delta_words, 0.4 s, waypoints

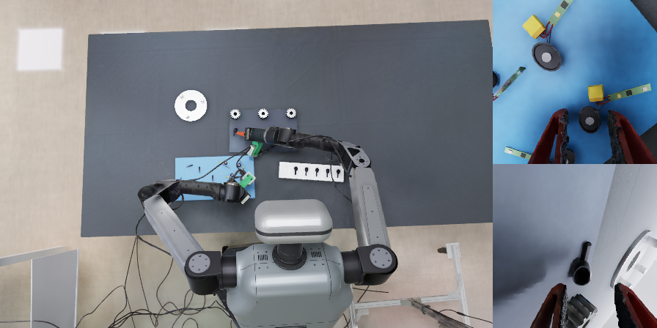R -16 1439 325, -73 64 22, -67 -73 -12, 27. L -28 1465 86, 11 99 11, 72 0 -69, 24. Camera 1482, 0 99 13, 100 0 0

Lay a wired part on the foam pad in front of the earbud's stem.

R right 5 up 6 away 2 tipaway 1 open 1 L down 1 open 1
